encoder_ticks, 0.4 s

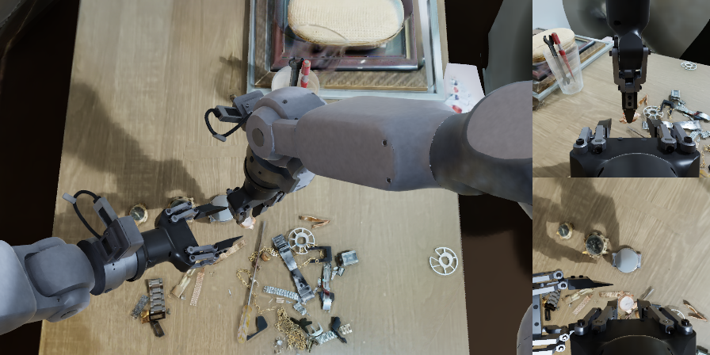R joints 9 76 -96 60 127 -40 8, 443 -35 93, -9 20 -98, 41 -88 -22, 28. L joints 6 -60 96 -69 -65 -22 -1, 432 -8 104, 34 -75 -57, -91 -41 0, 51. Camera 151 -45 1163, 31 -2 -95, -7 -100 0
2149,2915,956,2733,3497,1598,2145,28,2117,1367,3140,1261,1314,1793,2036,51

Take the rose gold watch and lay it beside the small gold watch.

2149,2915,956,2732,3497,1598,2145,0,2128,1343,3135,1290,1307,1792,2046,51
